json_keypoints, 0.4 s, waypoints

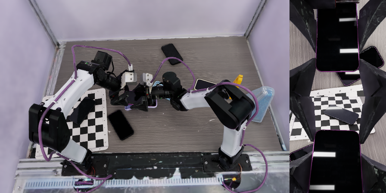R 263 89 128, 0 99 -11, 100 0 0, 75. L 264 113 154, -2 -71 -70, -100 1 2, 71. Camera -202 12 948, 50 3 -86, -2 -100 -4
{"right": {"points": [263.3, -30.5, 140.9, 215.7, 88.6, 127.9, 310.3, 88.9, 127.8]}, "left": {"points": [266.6, 197.9, 238.3, 218.7, 112.9, 154.8, 310.1, 112.3, 153.1]}}

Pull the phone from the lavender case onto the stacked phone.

{"right": {"points": [261.9, -32.5, 138.6, 220.5, 86.9, 124.6, 304.8, 86.2, 122.9]}, "left": {"points": [266.0, 197.8, 239.8, 225.0, 111.7, 156.6, 305.4, 111.6, 155.9]}}
